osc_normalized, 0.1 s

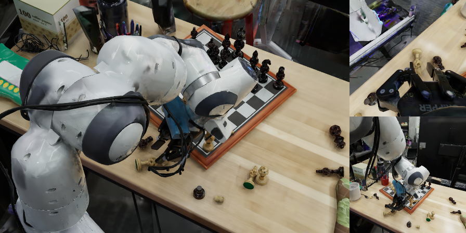R 344 -1 44, -45 46 -76, 72 69 0, 40. Camera -239 -382 1156, 51 29 -81, 48 -88 -1

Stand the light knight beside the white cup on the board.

[-0.014, 0.013, -0.029, 0.000, 0.000, 0.000, 0.03]
